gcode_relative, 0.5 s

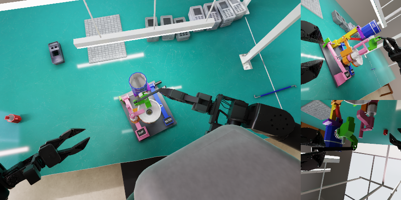R 347 -30 294, 53 84 -9, -11 17 98, 9. L 275 301 151, 37 -89 -28, -85 -20 -48, 36. Camera 168 51 861, 27 -6 -96, -21 -98 0

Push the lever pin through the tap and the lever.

T1 G91 G1 X0.3 Y0.2 Z-4.2 A0.0 B0.0 C0.0 S0.0
T2 G91 G1 X0.0 Y0.0 Z0.0 A0.0 B0.0 C0.0 S36.6
